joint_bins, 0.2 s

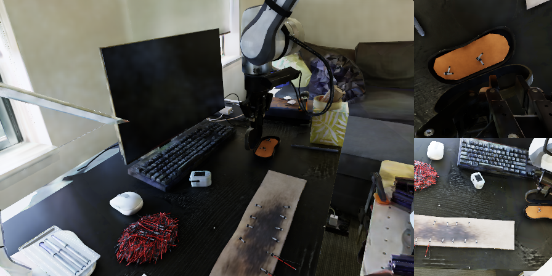R joints -22 17 1 -129 -4 147 0, 499 -196 124, -3 -2 -100, 28 96 -3, 26. Camera 158 611 497, 50 -75 -44, -84 -54 -5

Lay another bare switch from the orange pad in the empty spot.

122 126 127 126 129 127 123 76
